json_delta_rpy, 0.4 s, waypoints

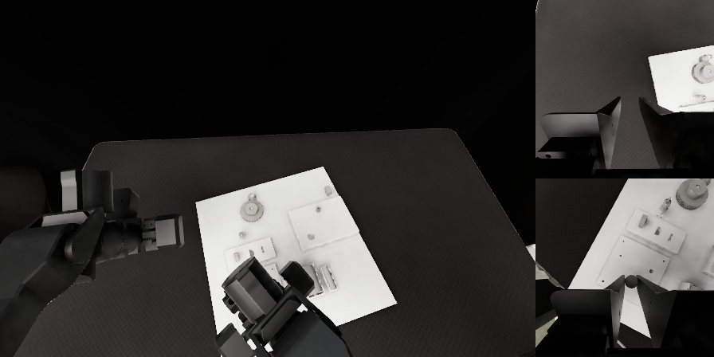R 331 85 63, 28 29 -91, 71 -70 0, 13. L 447 322 120, 42 7 -91, 16 -99 0, 26. Camera 273 48 605, 55 5 -84, 3 -100 -3

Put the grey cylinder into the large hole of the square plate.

{"right": {"position": {"x": -2.0, "y": -0.1, "z": -6.0}, "rotation": {"roll": -0.2, "pitch": 0.0, "yaw": 0.2}, "grip": 0.00}, "left": {"position": {"x": -0.7, "y": 0.9, "z": 0.2}, "rotation": {"roll": -0.1, "pitch": 0.0, "yaw": 0.0}, "grip": 0.32}}
